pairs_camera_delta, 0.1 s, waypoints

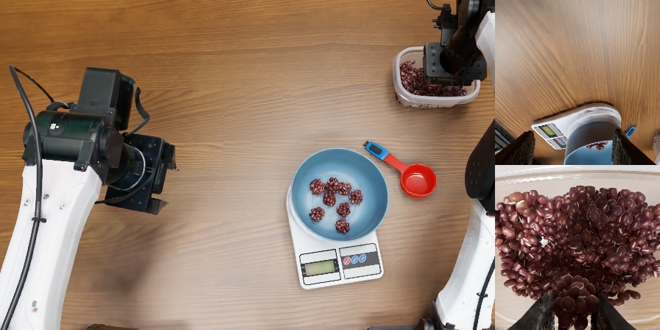R 360 -160 926, 3 24 97, 100 4 -4, 20. L -126 29 735, 30 22 93, 21 -96 17, 48. Camera 912, -1 -33 -95

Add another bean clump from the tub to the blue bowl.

R: position x=-13 y=-15 z=-24 rotation rx=+3.8 ry=-1.7 rz=-0.3 grip=-12 | L: position x=+1 y=-1 z=+0 rotation rx=+0.0 ry=-0.7 rz=+0.0 grip=-1
